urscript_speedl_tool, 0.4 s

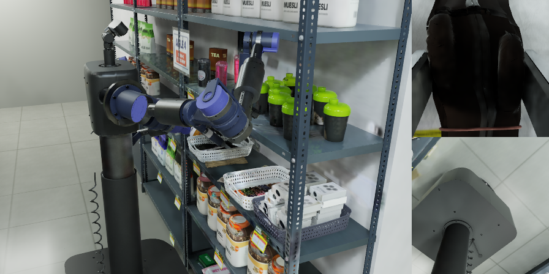R 121 449 1247, -2 100 2, -38 1 -92, 90. L 118 831 2121, 70 65 30, 38 1 -92, 41. Camera 876, 0 34 94, 100 0 0

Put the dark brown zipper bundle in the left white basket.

speedl(in_tool([0.000, 0.000, 0.000, 0.00, 0.00, 0.00]), a=5) # right
rq_move(1) # right
speedl(in_tool([-0.016, 0.002, 0.018, 0.01, -0.03, 0.01]), a=5) # left
rq_move(72) # left
